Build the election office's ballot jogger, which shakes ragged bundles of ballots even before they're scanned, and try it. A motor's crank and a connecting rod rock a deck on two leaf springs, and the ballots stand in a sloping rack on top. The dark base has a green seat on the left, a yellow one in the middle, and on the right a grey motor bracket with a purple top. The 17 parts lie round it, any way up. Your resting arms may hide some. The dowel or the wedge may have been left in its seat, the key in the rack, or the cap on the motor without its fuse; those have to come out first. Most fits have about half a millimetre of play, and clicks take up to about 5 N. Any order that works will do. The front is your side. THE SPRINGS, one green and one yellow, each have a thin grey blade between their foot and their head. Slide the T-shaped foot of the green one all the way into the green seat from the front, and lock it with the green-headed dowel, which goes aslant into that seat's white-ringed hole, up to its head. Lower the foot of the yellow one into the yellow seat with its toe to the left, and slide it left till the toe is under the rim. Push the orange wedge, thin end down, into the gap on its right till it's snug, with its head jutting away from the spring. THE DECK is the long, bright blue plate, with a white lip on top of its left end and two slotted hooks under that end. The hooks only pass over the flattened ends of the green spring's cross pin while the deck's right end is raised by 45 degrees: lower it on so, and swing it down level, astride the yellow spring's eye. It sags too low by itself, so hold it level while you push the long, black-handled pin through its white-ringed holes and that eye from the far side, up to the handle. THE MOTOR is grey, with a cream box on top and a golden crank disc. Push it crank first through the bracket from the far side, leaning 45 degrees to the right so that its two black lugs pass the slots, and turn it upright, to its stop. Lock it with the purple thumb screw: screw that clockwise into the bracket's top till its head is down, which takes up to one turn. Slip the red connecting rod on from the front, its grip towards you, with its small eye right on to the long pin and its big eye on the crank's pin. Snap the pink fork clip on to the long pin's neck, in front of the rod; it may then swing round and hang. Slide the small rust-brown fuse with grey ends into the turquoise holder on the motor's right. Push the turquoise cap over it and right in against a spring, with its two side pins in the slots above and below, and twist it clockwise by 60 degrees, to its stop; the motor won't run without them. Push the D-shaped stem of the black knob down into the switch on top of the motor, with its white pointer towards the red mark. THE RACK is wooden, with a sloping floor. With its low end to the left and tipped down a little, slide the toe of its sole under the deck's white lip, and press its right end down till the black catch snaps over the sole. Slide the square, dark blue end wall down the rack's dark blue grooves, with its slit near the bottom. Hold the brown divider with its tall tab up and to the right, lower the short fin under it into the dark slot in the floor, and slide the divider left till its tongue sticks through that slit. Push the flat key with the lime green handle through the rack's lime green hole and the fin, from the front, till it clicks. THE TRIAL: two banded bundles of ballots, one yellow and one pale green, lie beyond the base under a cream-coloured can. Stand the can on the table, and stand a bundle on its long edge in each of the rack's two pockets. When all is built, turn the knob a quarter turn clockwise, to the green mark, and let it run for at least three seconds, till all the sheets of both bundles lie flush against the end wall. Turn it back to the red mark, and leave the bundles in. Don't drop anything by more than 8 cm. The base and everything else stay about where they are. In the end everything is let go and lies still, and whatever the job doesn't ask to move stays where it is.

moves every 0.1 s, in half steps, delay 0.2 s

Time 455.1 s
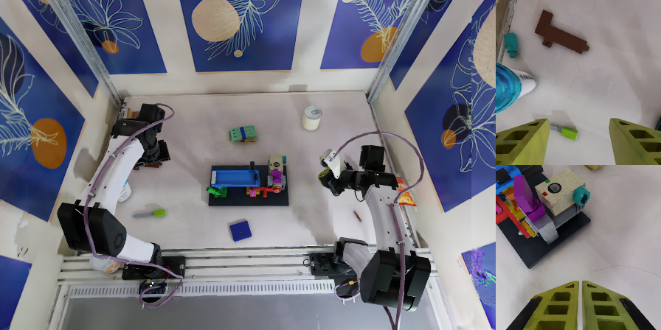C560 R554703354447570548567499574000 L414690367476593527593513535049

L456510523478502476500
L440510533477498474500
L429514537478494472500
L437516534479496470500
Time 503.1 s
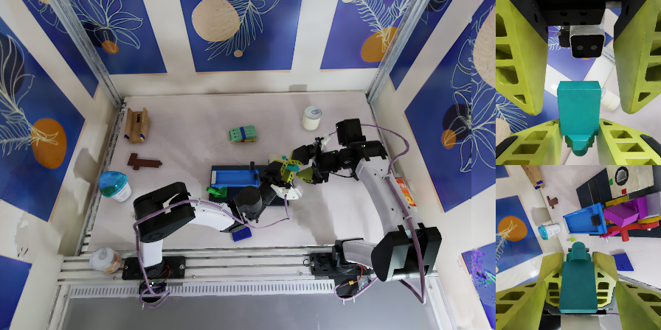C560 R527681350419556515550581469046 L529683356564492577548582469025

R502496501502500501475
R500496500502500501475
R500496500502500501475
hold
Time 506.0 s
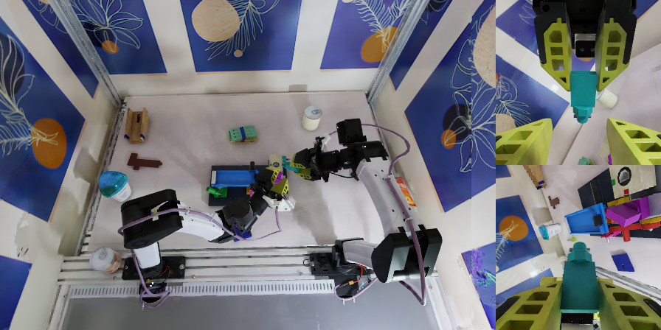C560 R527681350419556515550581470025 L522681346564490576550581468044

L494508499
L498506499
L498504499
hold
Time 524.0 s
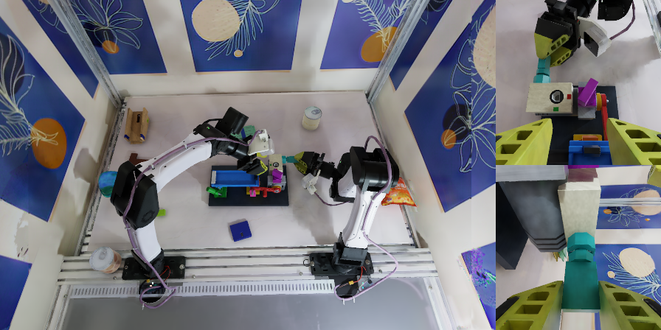C560 R536714381410503543499400504025 L511693362572570499499499400044

R486500491500494500490
R488500492500494500490
R490500493500494500490
R491500491500494500490
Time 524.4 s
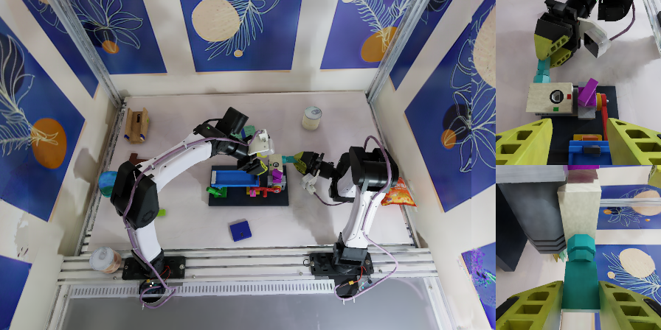C560 R535714381410503543498400504025 L511693362572570499499499400044

R491500491500494500490
R491500491500494500490
R493502492
R493500492
R494500493
R494500493
R494502493
R494502493
R494502493
R494500493
R496500494
R496502494
R496502494
R496500494
R495500496
R495500496
R496508494488496501490
R494516493478496500490
R495520491463496503490
R494526488452496504490
R495526487443496504490
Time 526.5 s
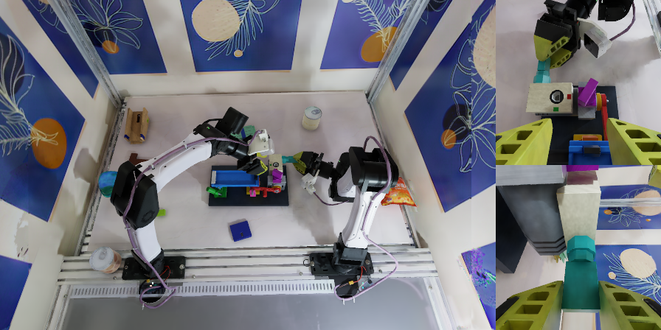C560 R535714381410504543499400506025 L511693362572570499499499400044

R494528484438496504490
R495528482437496503490
R494526480437496503490
R495524478437496503490
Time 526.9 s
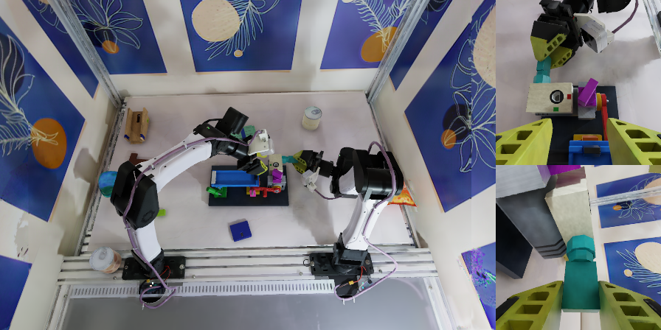C560 R535715381410510541500403524025 L511693362572570499499499400044

R495522478437498503490
R495520478437498503490
R496518476437498501490
R494516475437498501490
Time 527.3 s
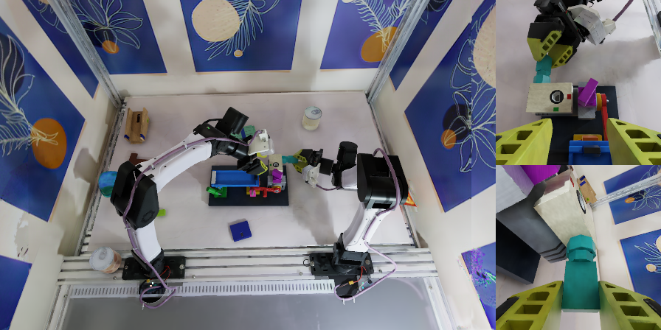C560 R535715381409518538500410544025 L511693362572570499499499400044

R494514475438498499490
R494512475438498499490
R494510475438500499490
R494508475439500498490
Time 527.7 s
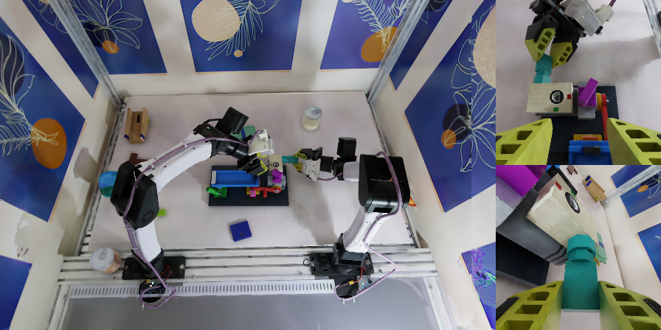C560 R535716381409525532501422563025 L511693362572570499499499400044

R496506476441500498490
R495504478444500498490
R495502482447498499490
R499502488460500501490
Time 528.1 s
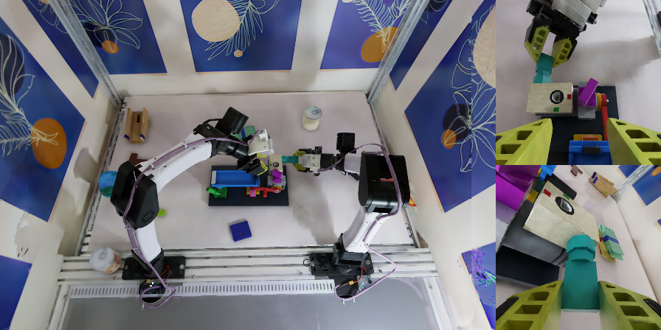C560 R535716380409532526501438579025 L511693362572570499499499400044

R503502495471500501490
R505500498479502501490
R507500503487502500490
R510500507494502499490
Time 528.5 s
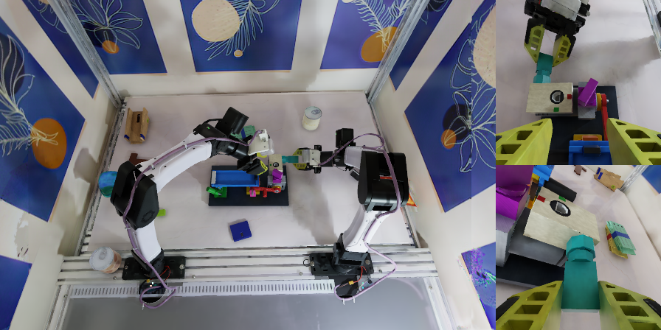C560 R535716380409536522501450587025 L511693362572570499499499400044

R510500507495502497490
R511500505495504497490
R511500505495504497490
R511500505495504497490
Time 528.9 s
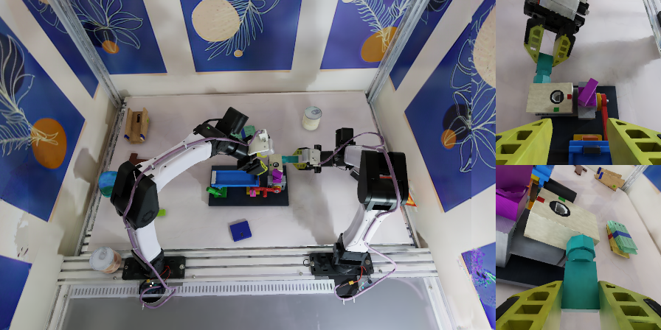C560 R535716380409536521501451587025 L511693362572570499499499400044

R511500505
R511500505
R511500505
R510500507
R510502507
R508502506
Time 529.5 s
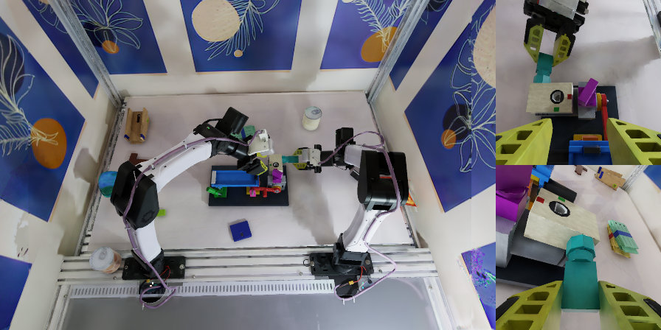C560 R535716380409537521501452588025 L511693362572570499499499400044

R508502506
R508502506
R508500506
R506500505
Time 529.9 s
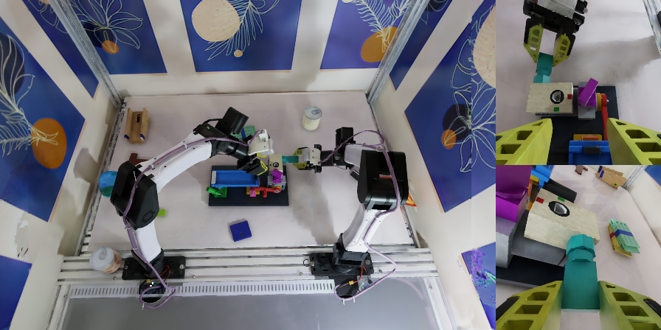C560 R535716380410538520501454589025 L511693362572570499499499400044

R505500504
R505500504
R503500504
R503500504
R503500504
R503500504
R503500504
R503500504
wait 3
R500500500500500500526
R497502496500498500526
R502500492498498499523
R506502487496498500500
R517498479491498500500
R524496472488498501500
